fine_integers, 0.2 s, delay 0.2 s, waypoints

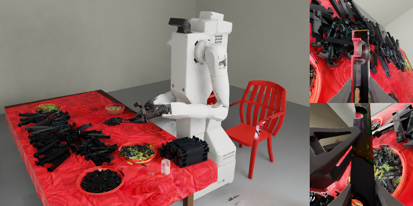R 465 14 166, 80 56 -21, 34 -71 -62, 29. L 536 42 197, 83 -46 -31, -13 -70 71, 22. Camera 1347 1508 926, -52 -78 -34, -83 56 0
46465,1363,16612,-19812,719,-12809,2893,53633,4188,19694,20503,3389,11848,2209

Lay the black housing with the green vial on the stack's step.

46454,1363,16589,-19853,636,-12855,4756,53636,4196,19690,20427,3402,11856,0
